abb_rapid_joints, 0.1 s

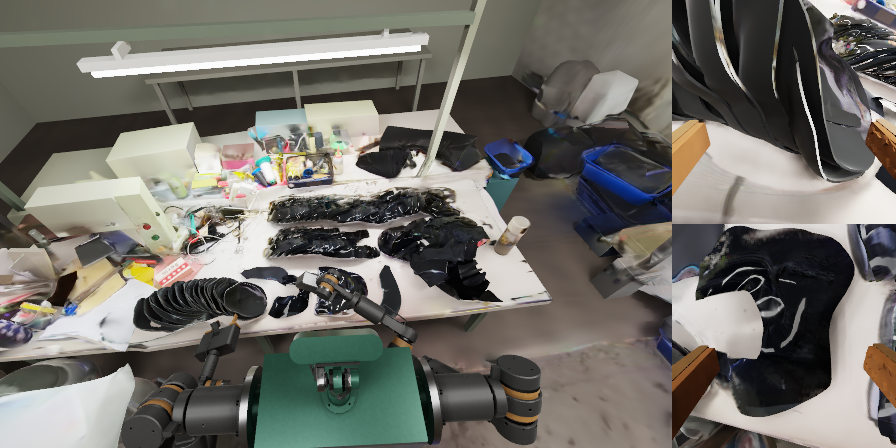R joints 139 -125 42 54 17 -78 -107, 480 118 82, 28 42 -86, -14 -87 -47, 67. L joints -43 -100 106 -144 23 29 -24, 358 430 90, 94 1 -35, 13 -94 33, 72. Camera -128 -4 1213, 65 -1 -76, -4 -100 -2
T_ROB_R: MoveAbsJ [139.3,-124.7,42.1,53.5,16.8,-77.8,-107.3], vmax, fine, tool0;
T_ROB_R: g_MoveTo 66.8;
T_ROB_L: MoveAbsJ [-42.8,-99.9,106.4,-144.4,22.7,29.4,-24.2], vmax, fine, tool0;
T_ROB_L: g_MoveTo 71.8;

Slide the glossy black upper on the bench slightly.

T_ROB_R: MoveAbsJ [140.3,-124.9,42.8,54.5,17.2,-79.4,-106.9], vmax, fine, tool0;
T_ROB_R: g_MoveTo 66.2;
